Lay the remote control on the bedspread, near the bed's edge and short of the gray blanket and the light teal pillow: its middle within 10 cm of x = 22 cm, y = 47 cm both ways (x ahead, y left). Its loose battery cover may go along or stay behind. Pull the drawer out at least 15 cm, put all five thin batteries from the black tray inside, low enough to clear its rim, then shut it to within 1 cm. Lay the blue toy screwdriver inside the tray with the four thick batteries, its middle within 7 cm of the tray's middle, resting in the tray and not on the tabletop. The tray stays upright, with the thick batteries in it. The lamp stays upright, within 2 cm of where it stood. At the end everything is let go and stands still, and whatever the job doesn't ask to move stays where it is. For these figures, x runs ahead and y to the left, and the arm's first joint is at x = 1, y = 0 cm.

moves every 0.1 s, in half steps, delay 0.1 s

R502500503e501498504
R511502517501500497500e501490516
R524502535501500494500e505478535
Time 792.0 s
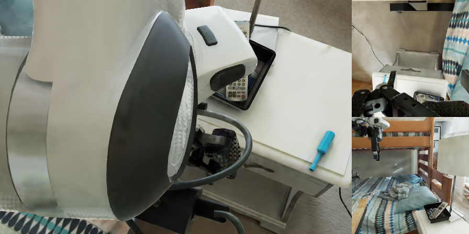C566 R499625291515598491407517533088e473547179

R539506561500498490500e508464562
R556510585500498486500e514452592
R570514610500498483500e521442623
R580524632500498483500e530438651
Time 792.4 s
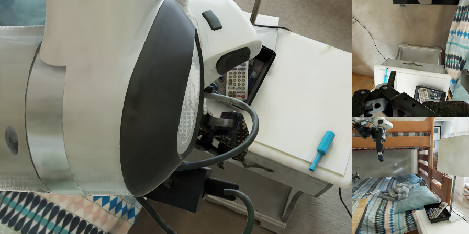C566 R504626298520598494407520531088e475544185

R585538650499496484500e542440675
R588554665500494486500e554446693
R587574678501490487500e569460707
R586594686503488491500e583478717
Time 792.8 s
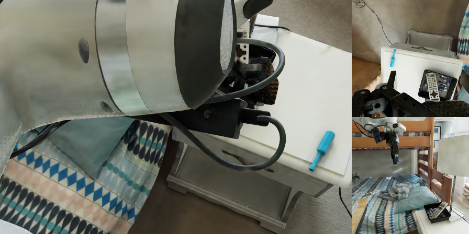C566 R514631314527596497408527528088e478537201

R582614688504486495500e595498721
R577634687504484499500e606520719
R571650682508484504500e613542711
R561666671510484508500e618564701
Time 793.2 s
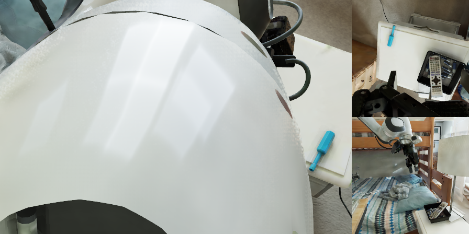C566 R527648341531595503407530520088e491536232

R548676659512484511500e621584684
R534680646515484514500e624600665
R524678631515486519500e621612645
R513670615516488520500e615620622
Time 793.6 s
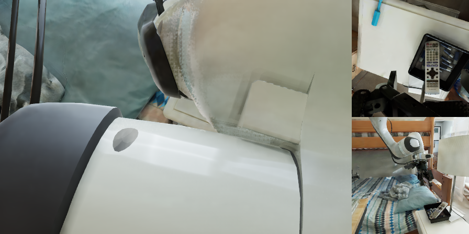C566 R533674361525596511404524512088e507545257

R507660599516490520500e606622602
R500644585516492520500e592618582
R495626571516494520500e580610564
R493602558516496516500e567596549
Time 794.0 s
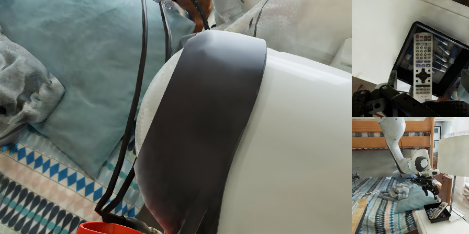C566 R533698372514597518401513507088e521561272

R496576547513498513500e551578533
R499548537511500509500e538554520
R501520530509502506500e524532510
R504502524507502503500
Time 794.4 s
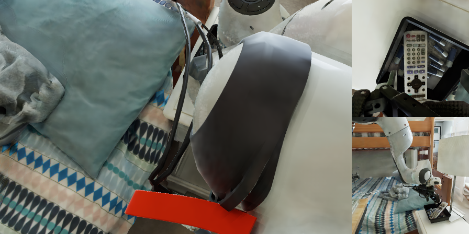C566 R531711376507597522400506505088e528571277

R505494518
R506492515
R506494513
R507494510
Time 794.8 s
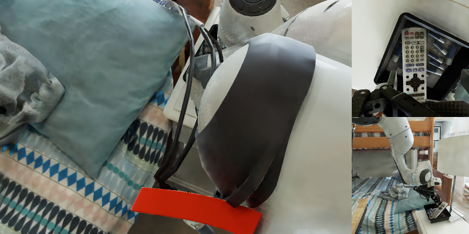C566 R531711377506597524400505505088e529573278

R506496508
R503500505
R502502503
hold
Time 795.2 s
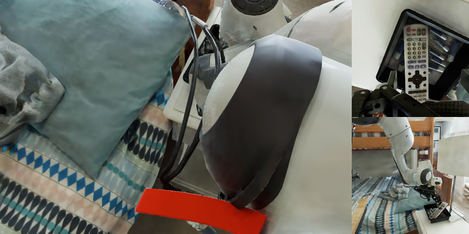C566 R532711378507597525400505506088e529573277

hold
hold
hold
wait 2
R507516522499498498486
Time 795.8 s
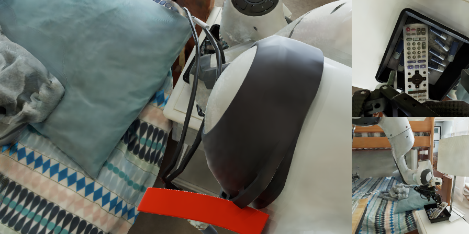C566 R532711379506597525400505506088e530574278

R513536544499496498486
R517548556499496498488
R516570559496494498500
R516584559496494498500
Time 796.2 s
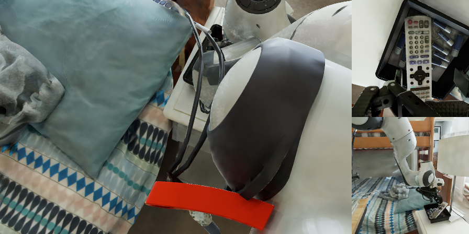C566 R534714383506596527400504507074e531578280

R512570545495494496500
R509562535495494496500
R510556525495494493500
R510544518495494493500
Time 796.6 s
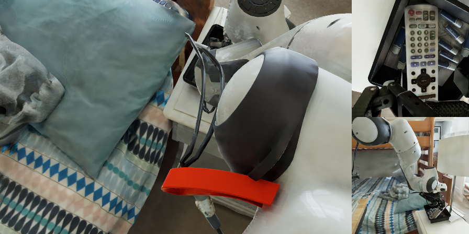C566 R535724389504596527400503506074e533589284

R509538513495496493500
R507528510495496493500
R507522507495494493500
R506514505495494493500
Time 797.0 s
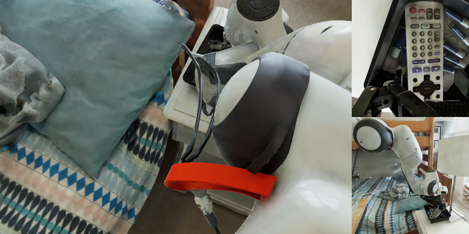C566 R535729391504596527400503506074e533594286

R507508503495494493500
R506504501495494493500
R504504499495494493500
R504504499495496493460
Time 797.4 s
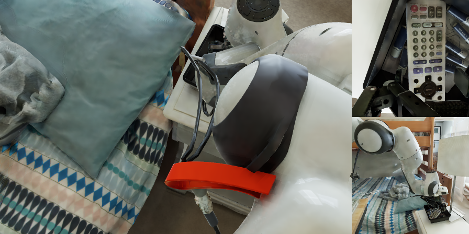C566 R535730392504596527400503506074e533595286

R503504498495496493460
R503502498494496495460
R502500499495498496460
R502498499496498498460
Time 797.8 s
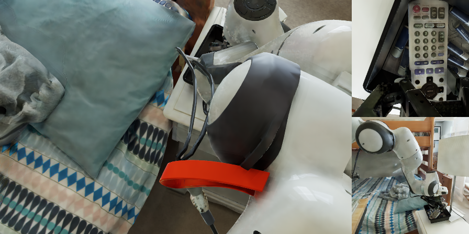C566 R536730392506596526400505504051e532595287

R501500497497500499460
R501480494498500501460
R499460491
R498418487
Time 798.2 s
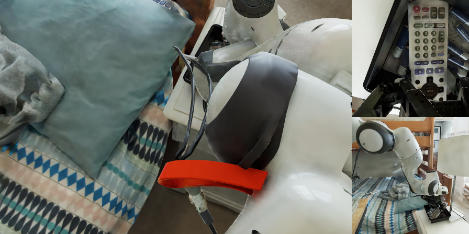C566 R536730392507597525400506503051e531595287

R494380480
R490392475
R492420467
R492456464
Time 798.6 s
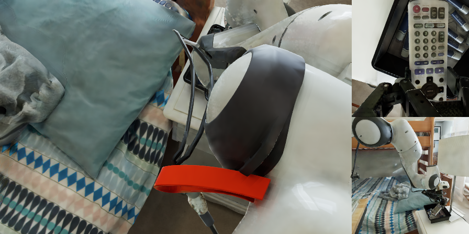C566 R536719394508596526400507504048e531589285

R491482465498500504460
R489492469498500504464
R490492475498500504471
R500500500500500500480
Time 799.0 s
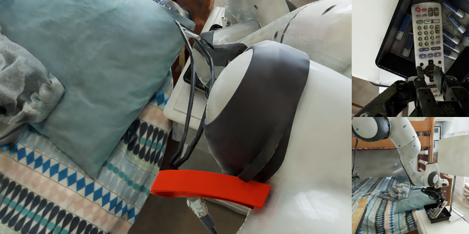C566 R536716392508597525400507503016e531585284

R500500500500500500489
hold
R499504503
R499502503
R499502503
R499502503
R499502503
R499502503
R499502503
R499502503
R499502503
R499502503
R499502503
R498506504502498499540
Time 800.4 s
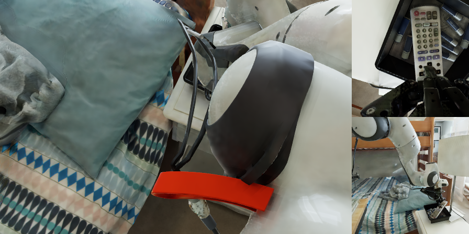C566 R536716391507597524400507503000e531584283

R496508505501494497540
R496510508501492497540
R496514508501492497540
R498514508502490496540
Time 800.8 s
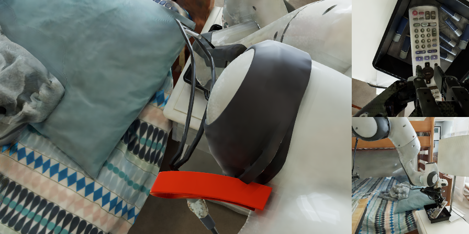C566 R535716391507597524400507501026e531584283

R500516510502490496540
R501516512505490497536
R501516516505490497527
R502526521505492497518
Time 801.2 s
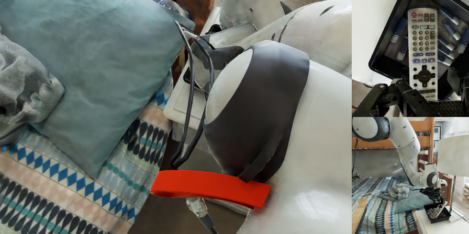C566 R534718390507597524400508497063e531585284

R502536525506494498509
R505544528506496498500
R506548530506498498500
R509544530506498498500
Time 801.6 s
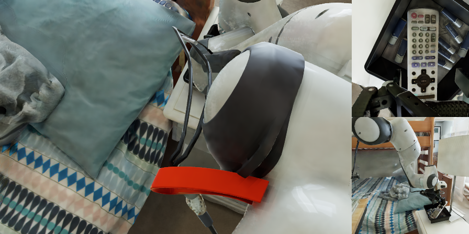C566 R533721391507597524401509495077e530587285

R508534529506498498500
R508528529506498498500
R508524526506498498500
R508524526506498498500
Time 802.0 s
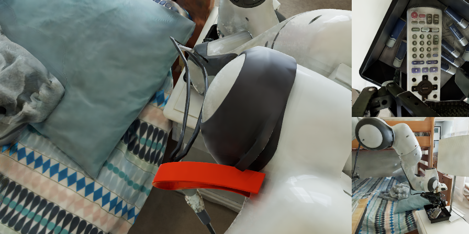C566 R533726392507597524401509495077e530592287

R509524523506498498500
R507524522506498498500
R507522522506498498500
R506518520506498498500
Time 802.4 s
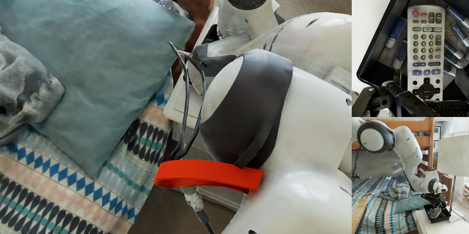C566 R534729393507597524401509494077e530595288

R506512520506498498500
R505508518506498498500
R507506517506498498500
R507506517506498498500
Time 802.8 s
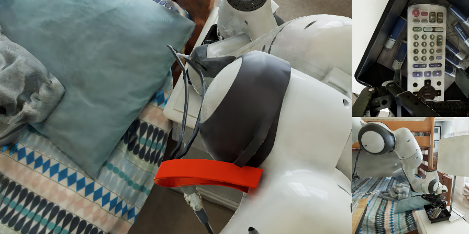C566 R534730394507597524401509494077e530596288

R506506515506498498500
R503506512
R503506508
R502502506
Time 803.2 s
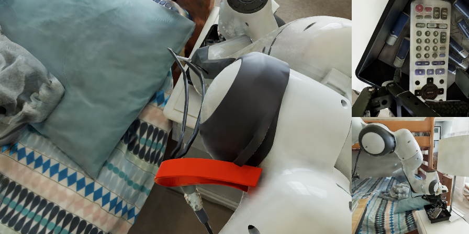C566 R534731395508596526401510493077e530597289

hold
hold
hold
hold
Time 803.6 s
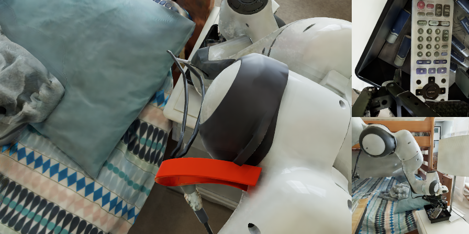C566 R535731396508596527401510493077e530598289

hold
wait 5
R499500496498502501460
R499498496498500501460
R499498496500500500460
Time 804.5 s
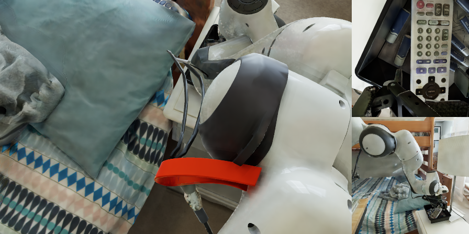C566 R535731396508596527401510494074e530598289

R499498496500500500460
R499498496500500500460
R499498496500500500460
R497478492500500500460
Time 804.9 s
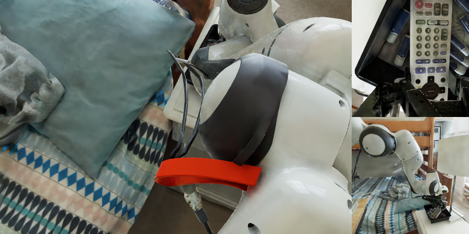C566 R534731396508596527401510494052e530598289

R498458489500500500460
R496418481
R496380473
R498396472
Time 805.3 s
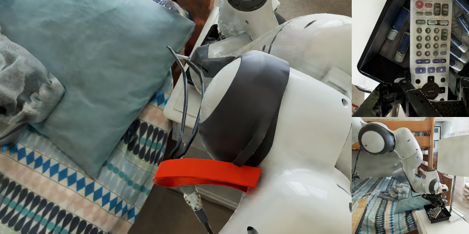C566 R534726396508596528401510494052e530595288

R499426470
R499462470494502502490
R495486475494502502490
R492494481495502503490
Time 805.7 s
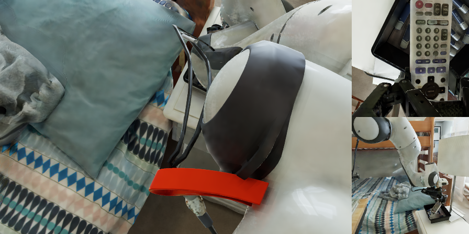C566 R535716395509595529401511494052e530586284

R495494486
R499490491
R501488494
R502490499
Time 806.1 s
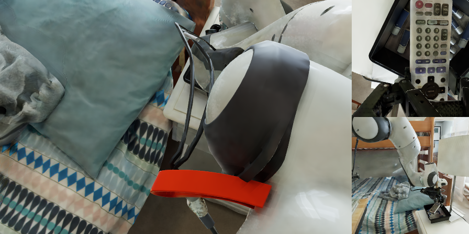C566 R534716393508596527401509495052e531585284

R500496500
hold
hold
R501504502
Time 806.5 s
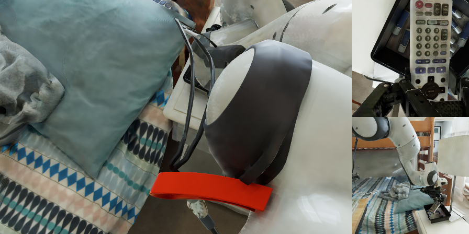C566 R534715392508596526401509495052e531584283

R501504502
R501502502
R502502503
R501502502
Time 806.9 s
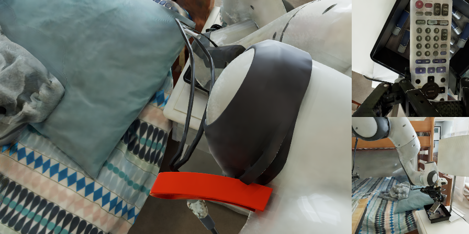C566 R534715392508596526401509494052e531584283

R501502502
R499502503
R475498488497498499490
R449492472494496499490
R427486458492496498490
R436482459493496497490
R435476455494498495490
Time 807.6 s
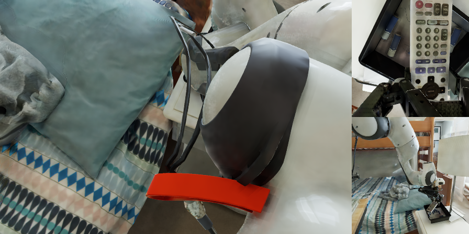C566 R527716389505597524401508491052e529582283

R433472449493500493490
R427470443493500493490
R443474452493500493490
R443474449494500492490
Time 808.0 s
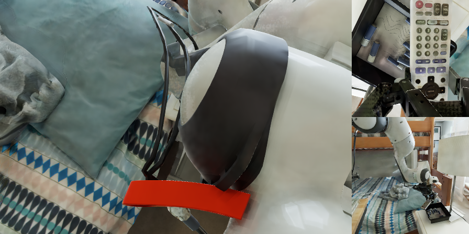C566 R518714384505598522401507489052e526578283

R441474448494500492490
R432476442493500493490
R444478453494500492490
R442478455494500492490
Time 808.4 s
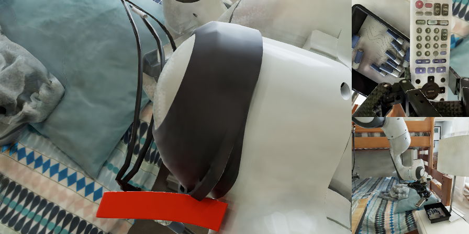C566 R508712377505598518401508486052e521572282

R440480454494500492490
R429484449495500493490
R443484459497500492490
R442488457497500492490
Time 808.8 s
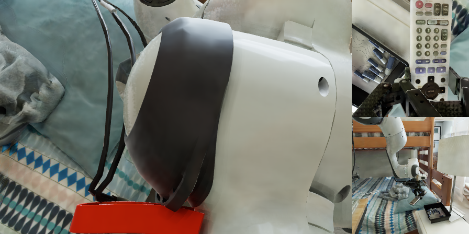C566 R496711370506599514402508483052e517568281

R439490457497500492490
R431492452495500493490
R445490462497500492490
R444492463497500492490
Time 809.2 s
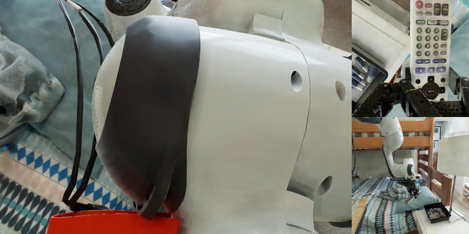C566 R486712363506599510402508481052e512566281

R440494461497500492490
R430498458497500492490
R443496466497500492490
R441500467497500492490
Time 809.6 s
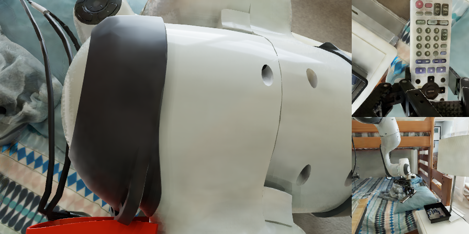C566 R476713356507600507403508479052e508565281

R440502466497500492490
R431504460497498492490
R443502469500500493490
R440506468500500493490
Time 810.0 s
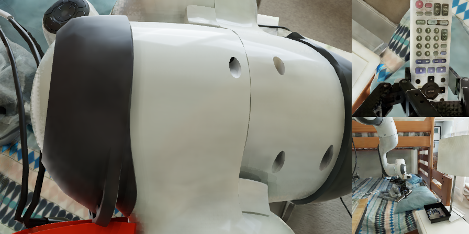C566 R467714351508600504403508477052e505564282

R437510468498500494490
R429514464498500494490
R440512473
R436518474499500496490
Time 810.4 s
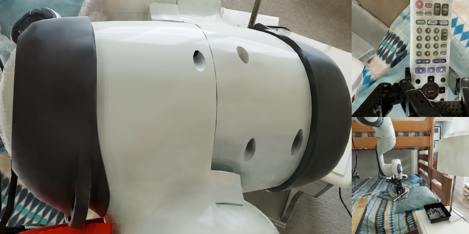C566 R458715345509600501404509475052e500564283

R432522471498500497490
R421526466497498495490
R434524475
R430524475498500497490
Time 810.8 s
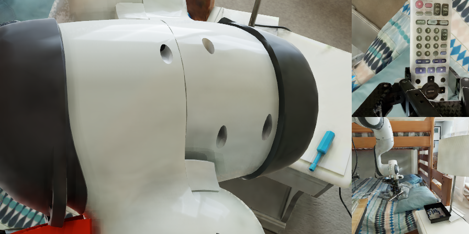C566 R447718337511599498404510472052e495565284

R427524477498500497490
R420528475
R431524484498502497490
R427526482
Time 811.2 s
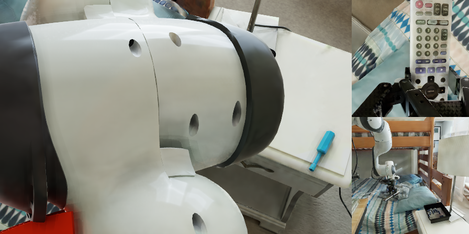C566 R437720331511599495405510469052e490567286

R423528480498502497490
R414530474496502498490
R427526482
R423528480496502498490
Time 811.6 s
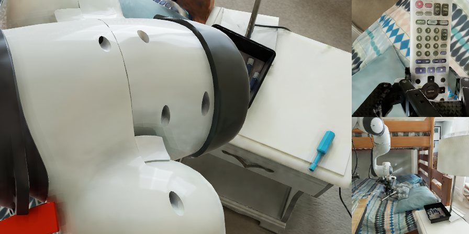C566 R427723325512599493406510467052e485570288

R422530478495502496490
R413532472495502496490
R425530479
R424538477496502498490
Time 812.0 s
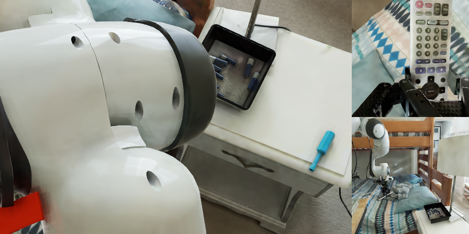C566 R418726320513599490407509465052e480574290

R424546477495502496490
R420554475492502496490
R432548481493504497490
R438564487496504498490
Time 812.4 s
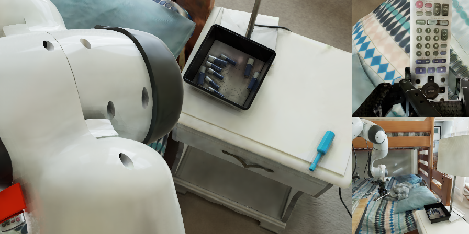C566 R408730314515598487408509462052e474580292

R447578490499506498490
R450594491501506497490
R460582498503506498490
R468588507506506498490
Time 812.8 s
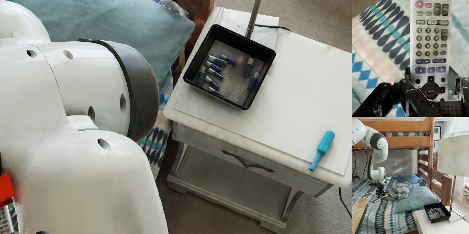C566 R402738310515598484408508462052e469588294

R479586515507504500490
R482586520507504500490
R484580518507504500490
R481564518508504502490
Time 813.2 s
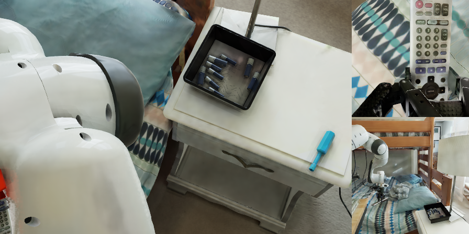C566 R401748309517597483408509462052e465596295

R480556516508504502490
R481548515508504502490
R484544516508504502490
R484542516508504502490
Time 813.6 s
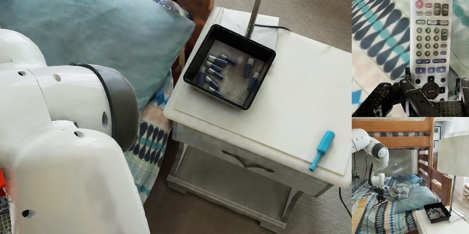C566 R401754309516597483408509462052e463601296

R486542515508504502490
R486540515508504502490
R485540513508504502490
R485538513508504502490
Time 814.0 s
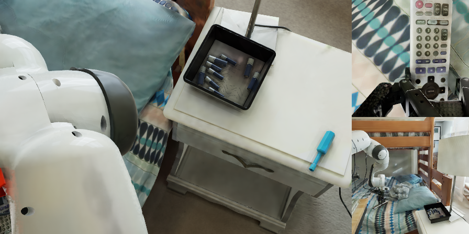C566 R401757310516597483408509462052e463604296

R486532512508502502490
R486526512508502502490
R487522513508502502521
R487520513508504502521
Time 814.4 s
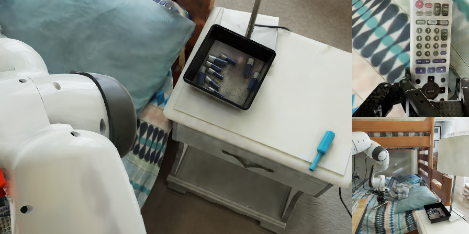C566 R400759310516597483408509462052e462606296

R487518513508504502521
R490518510507502500514
R493514505504502499505
R497510502
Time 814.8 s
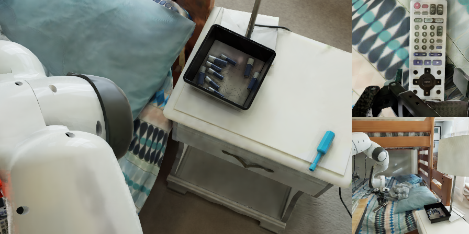C566 R399761311516598486407509463073e461607296

R498504501
hold
hold
R503496501
